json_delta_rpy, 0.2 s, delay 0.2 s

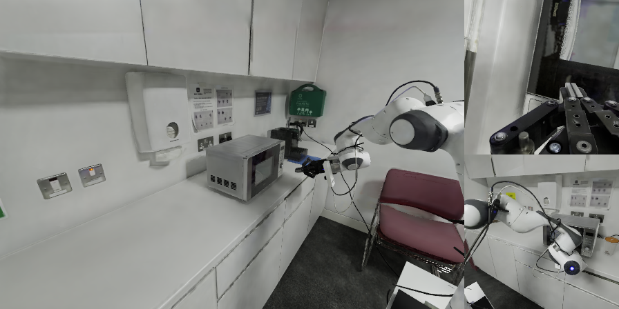R 686 -243 117, 83 44 -34, 25 25 93, 0. Camera 144 662 548, 74 -59 -32, -62 -78 0

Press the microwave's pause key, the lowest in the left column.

{"arm": {"position": {"x": 8.0, "y": -6.3, "z": -0.6}, "rotation": {"roll": 1.5, "pitch": -1.2, "yaw": -1.2}}}
